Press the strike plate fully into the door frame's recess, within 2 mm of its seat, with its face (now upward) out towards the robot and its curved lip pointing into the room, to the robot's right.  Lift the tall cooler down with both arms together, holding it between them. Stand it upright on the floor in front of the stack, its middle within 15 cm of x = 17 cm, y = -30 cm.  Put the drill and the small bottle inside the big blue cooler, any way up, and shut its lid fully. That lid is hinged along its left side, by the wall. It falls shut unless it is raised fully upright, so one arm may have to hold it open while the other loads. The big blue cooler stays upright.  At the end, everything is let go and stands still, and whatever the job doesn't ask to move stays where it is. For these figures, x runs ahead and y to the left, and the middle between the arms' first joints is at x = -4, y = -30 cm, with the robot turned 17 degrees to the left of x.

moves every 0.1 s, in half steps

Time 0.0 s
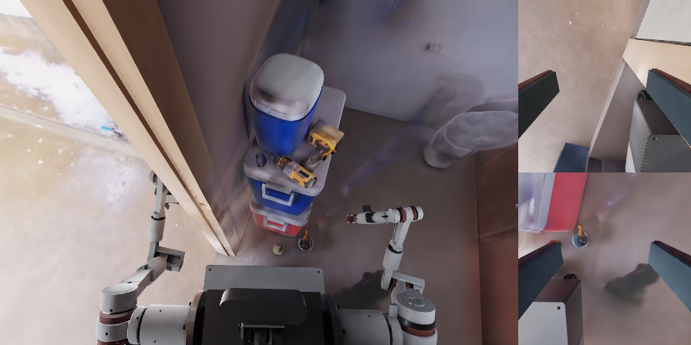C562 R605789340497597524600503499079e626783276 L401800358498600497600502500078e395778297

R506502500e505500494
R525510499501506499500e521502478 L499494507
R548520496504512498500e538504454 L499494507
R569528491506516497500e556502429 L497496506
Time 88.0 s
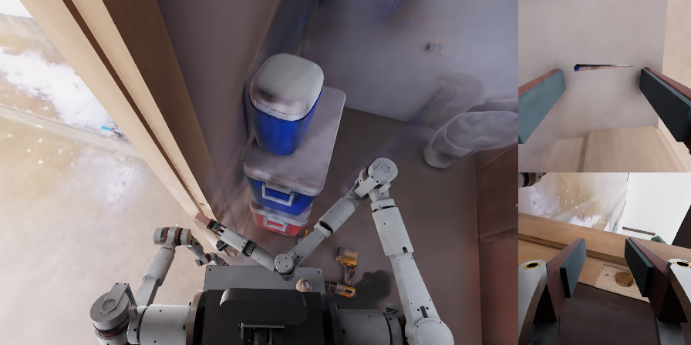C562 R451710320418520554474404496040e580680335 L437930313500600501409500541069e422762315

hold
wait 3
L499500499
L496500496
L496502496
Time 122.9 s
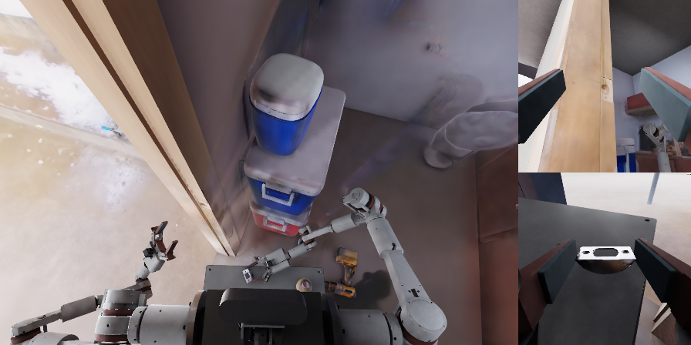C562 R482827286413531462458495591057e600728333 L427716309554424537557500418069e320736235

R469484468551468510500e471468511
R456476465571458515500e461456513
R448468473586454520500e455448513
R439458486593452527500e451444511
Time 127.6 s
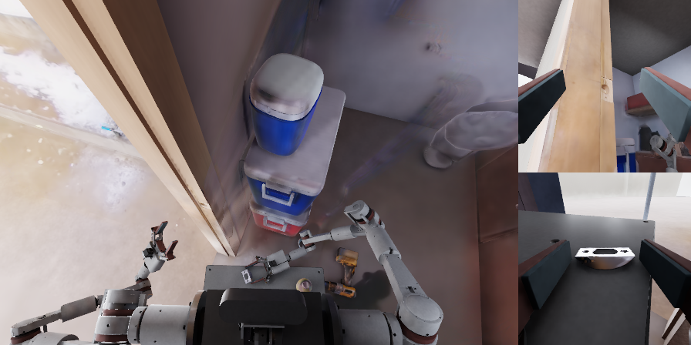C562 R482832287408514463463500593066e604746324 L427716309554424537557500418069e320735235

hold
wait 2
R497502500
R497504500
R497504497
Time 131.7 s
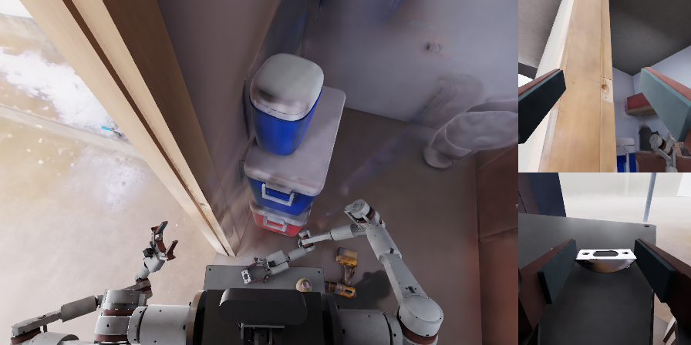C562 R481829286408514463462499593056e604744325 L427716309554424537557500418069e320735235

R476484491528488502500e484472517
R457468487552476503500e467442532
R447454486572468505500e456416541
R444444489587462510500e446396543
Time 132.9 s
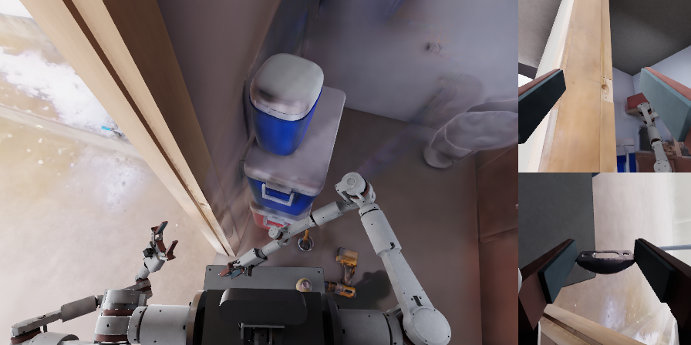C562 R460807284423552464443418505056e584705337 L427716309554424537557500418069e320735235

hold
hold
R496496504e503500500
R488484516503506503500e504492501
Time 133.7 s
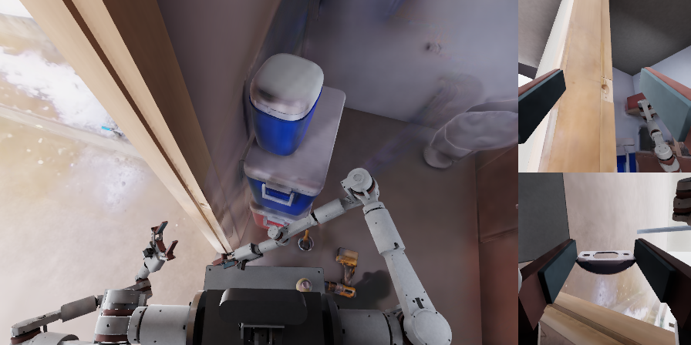C562 R452793296416551482448415506056e586698338 L427716309554424537557500418069e320735235

R460382566516528515500e511446500
R462360566516528518500e513442498
R469348565515530522500e514440497
R478332559516530526500e513440495
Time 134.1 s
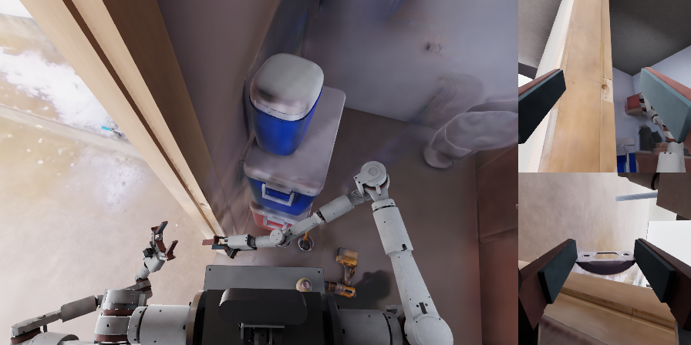C562 R445762311408538508462408506056e588686337 L427716309554424537557500418069e320735235

R489326547515528528500e513440493
R498324537511528529500e511442491
R509332525509524531500e512446490
R516342518509520531500e511450488
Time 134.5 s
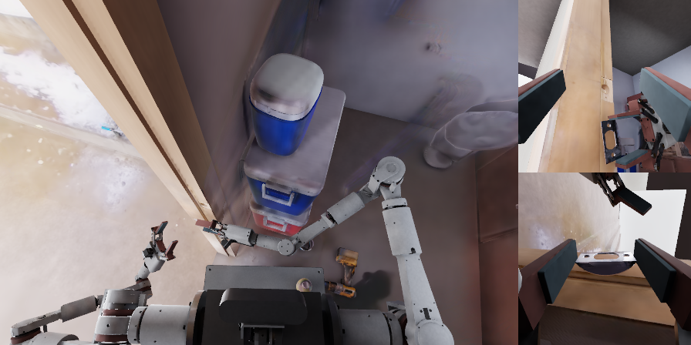C562 R446725319406515530485401504056e591674335 L427716309554424537557500418069e320735235

R520362511508516527500e511456488
R523388502504512523500e510464490
R518418498503508517500e507474493
R510452498502504510500e504484496
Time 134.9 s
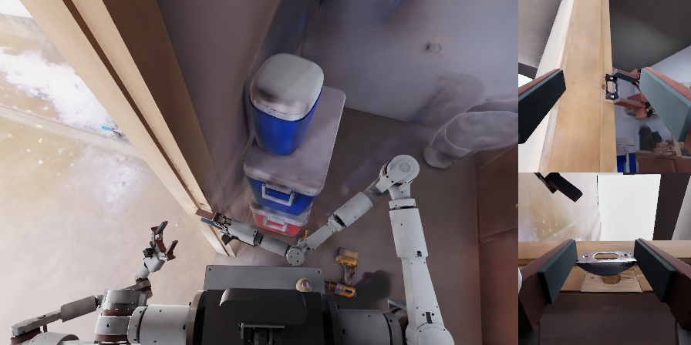C562 R450704320407500538500400501056e592667334 L427716309554424537557500418069e320735235

R504482498e503494497
R501496499
hold
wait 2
R502500504501498501508
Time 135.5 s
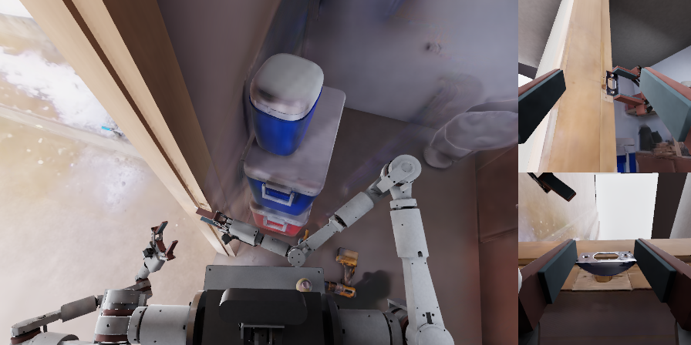C562 R451702320407499538501400500056e593667333 L427716309554424537557500418069e320735235

R503502508
R505504510
R504504507
R504504507e506488497
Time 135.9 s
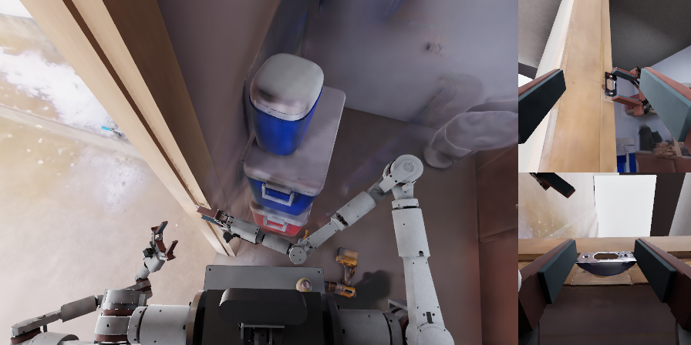C562 R452703322407498538502400500057e595667334 L427716309554424537557500418069e320735235

R503502506e504486496
R502502504
R503500506
R503500506
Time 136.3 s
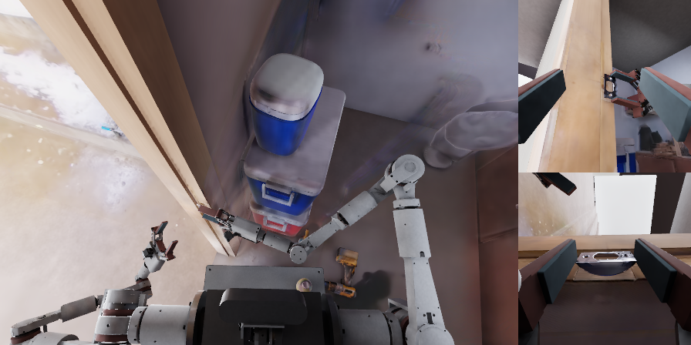C562 R452703322407498537502400500057e595666333 L427716309554424537557500418069e320735235

R500500506
R500500506
R502500504e503484494
R502500504e503482494
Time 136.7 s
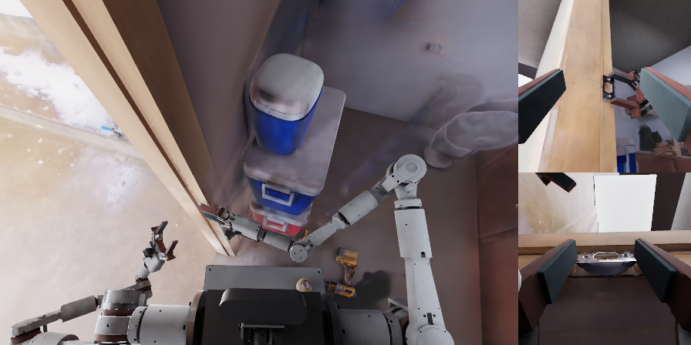C562 R452703324407499537502400501057e596665333 L427716309554424537557500418069e320735235

R502500504
R502500504
R502500504
R502500507
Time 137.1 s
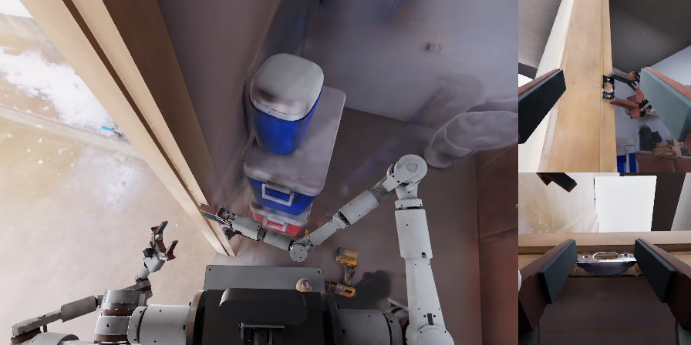C562 R452703324407499537502400500057e596664333 L427716309554424537557500418069e320735235

R502500504
R502498504e501484496
R502500504e501484493
R502500504
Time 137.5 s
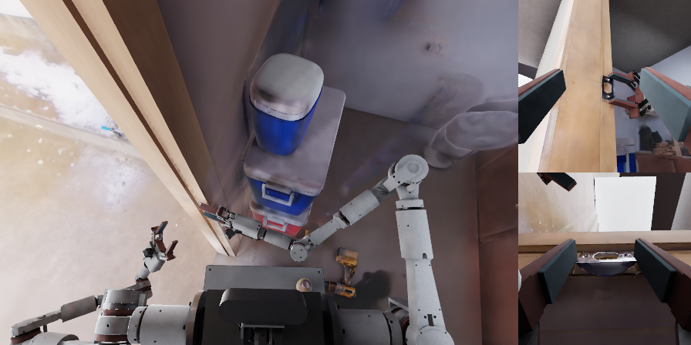C562 R453703324407499537502400500057e596663332 L427716309554424537557500418069e320735235

hold
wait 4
R503500503
R504500504
R503500506
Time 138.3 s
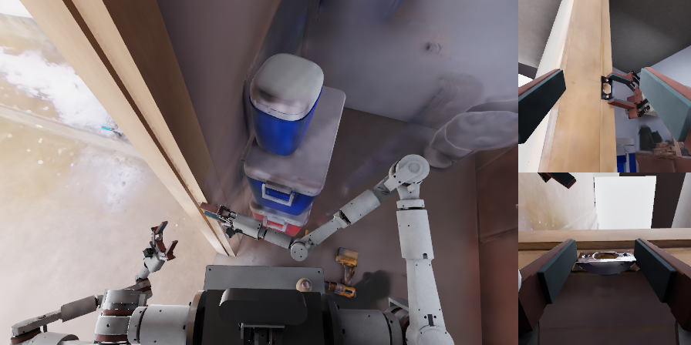C562 R453703325407498537502400500057e596662332 L427716309554424537557500418069e320735235

R502500504e503486494
R502500504e503484494
R502498504
hold
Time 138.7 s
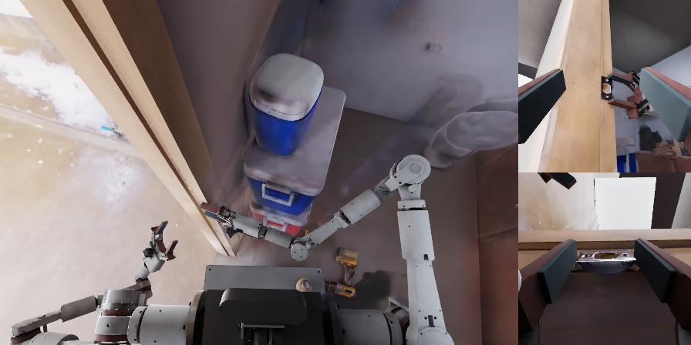C562 R453703325407499536502400500057e596661331 L427716309554424537557500418069e320735235

hold
hold
hold
R501500501 L500500500500500500460
R504500501 L500500500500500500460
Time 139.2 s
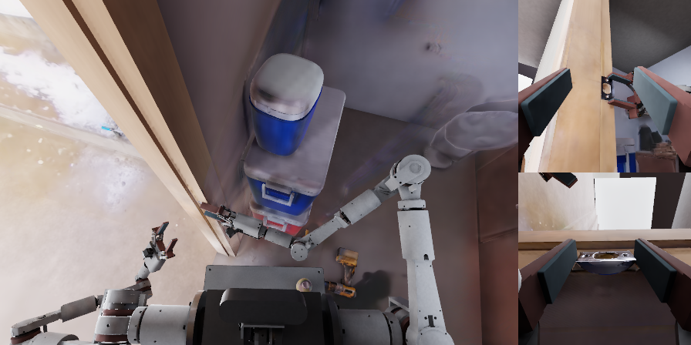C562 R453703325407499536502400500057e596661331 L427716309554424537557500418049e320735235

L500500500500500500460
L500500500500500500461
L500500500500500500476
L500500500500500500493
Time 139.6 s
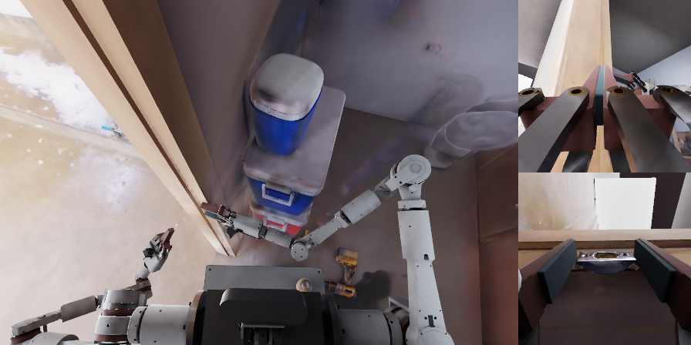C562 R453703325407499536502400500057e597661331 L427716309554424537557500418000e321736235

hold
hold
L504498498501500499500e504510498
L518494490503504497500e513526495
L536488476504508493500e522544491
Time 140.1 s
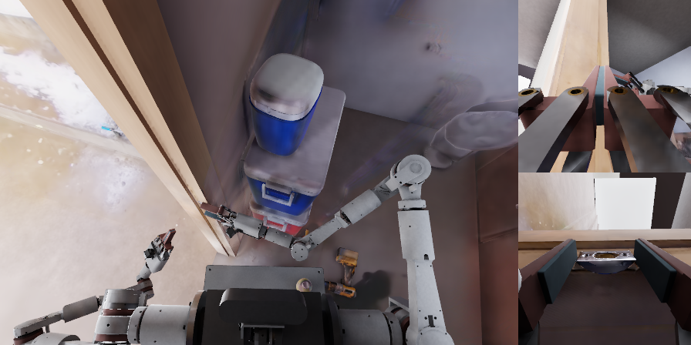C562 R453703325407499536502400500057e597661331 L430715307553423535555500416000e323739234

L548482466508508491500e535564483
L557474460510510490500e549578474
L561468456511508488500e564588464
L561464456514504488500e579592454
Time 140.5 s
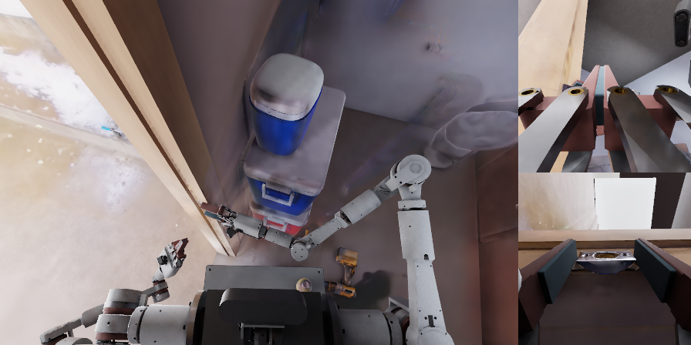C562 R453703325407499536502400500057e597661331 L443709298550417525549504413000e334756227

L558458461512498490500e596592442
L554456471513490493500e610586430
L549458483510484495500e625578423
L544462500506478497500e635564418
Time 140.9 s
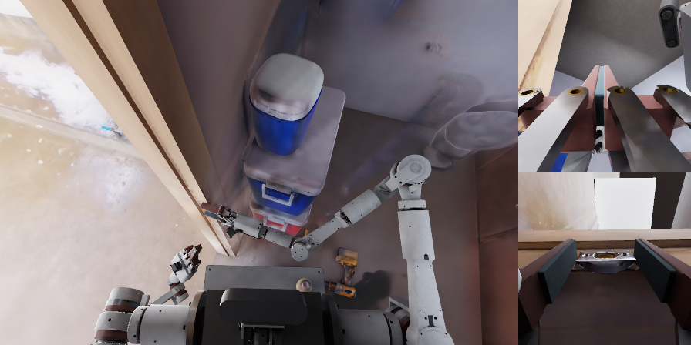C562 R453703325407499536502400500057e597661331 L456701292546414521556510418000e358773213

L532466519500472497500e645550416
L521472536494468500500e650532416
L510482551490466502500e649514420
L498494561486464503500e645500428
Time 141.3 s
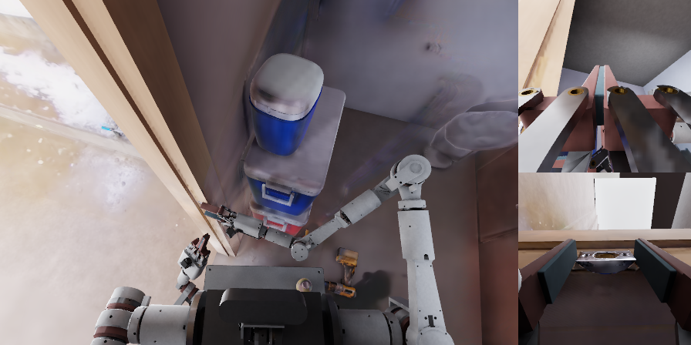C562 R453703325407499536502400500057e597661331 L461696301541416535573508433000e389779196

L488504568480464503500e635486435
L478512567479466502500e623478445
L475518559480472503500e606474457
L476520549482476502500e588474468
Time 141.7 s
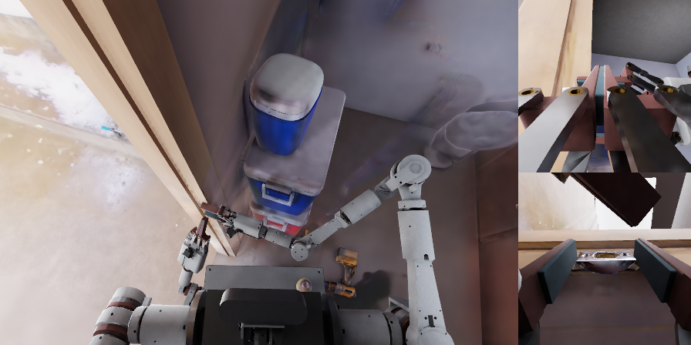C562 R453703325407499536502400500057e597661331 L458699315533424556587502450000e413776185

L478518535486482500500e562478478
L486510520492490500500e536486488
L495504509e514496497
hold
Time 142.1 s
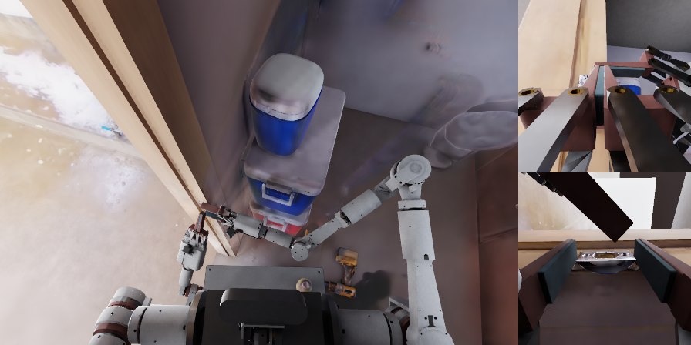C562 R453703325407499536502400500057e597661331 L455701318530427562590500457000e421773182

hold
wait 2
L502502504500500500509
L503506511
L502504507
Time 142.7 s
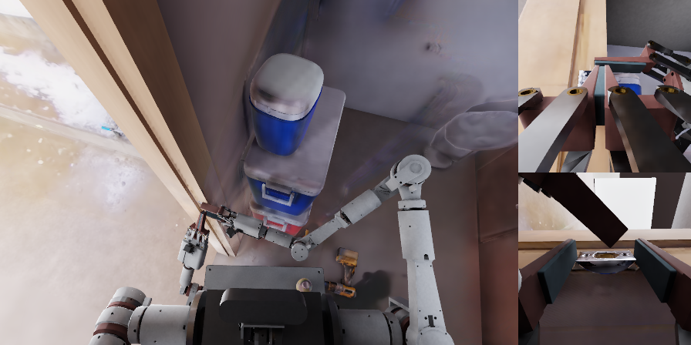C562 R453703325407499536502400500057e597661331 L456702320530428562590500457000e421774183

L502502507
L503504508e486510512
Re498486493 L503504508e482510510
Re498484493 L503504506
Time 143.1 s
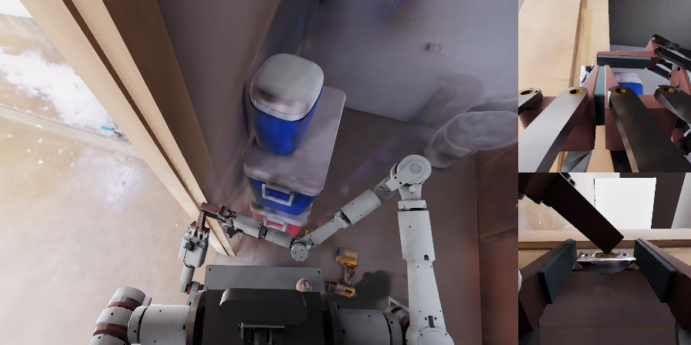C562 R453703325407499536502400500057e596660331 L456703321529428562590499457000e420775185

L502504507
L503502506
L502502504
L500504506
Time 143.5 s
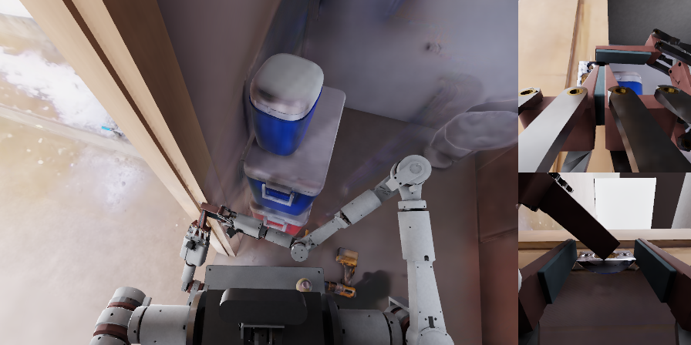C562 R453703325407499536502400500057e596659331 L457703322530427562590500456000e419776187

L502502504
Re498486493 L502502504e486506506
Re498484493 L502504504e485506508
L502502504
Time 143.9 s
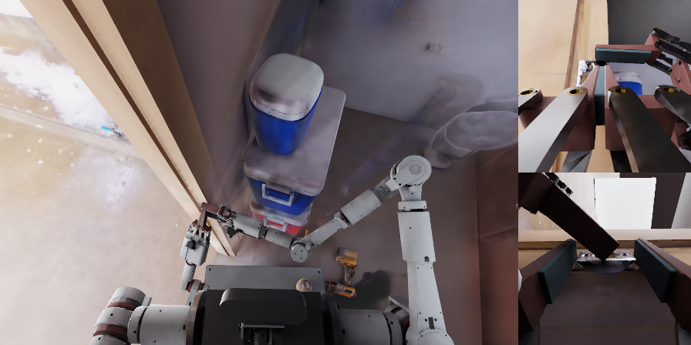C562 R453703325407499536502400500057e595657330 L457703323530427561590500456000e418777188

L503504506
L503504506
L502504507
L503504508
Re498486493 L503504508
